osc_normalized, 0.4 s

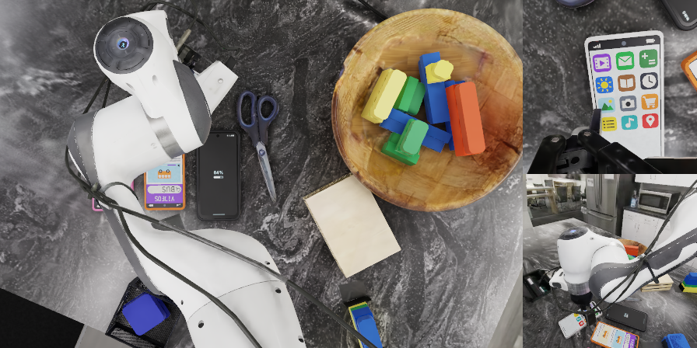R 599 389 43, 0 -1 -100, -92 39 -1, 88. Camera 499 204 972, -1 -1 -100, 25 -97 0

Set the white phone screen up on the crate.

[0.036, -0.018, -0.053, -0.002, 0.008, 0.053, -1.00]
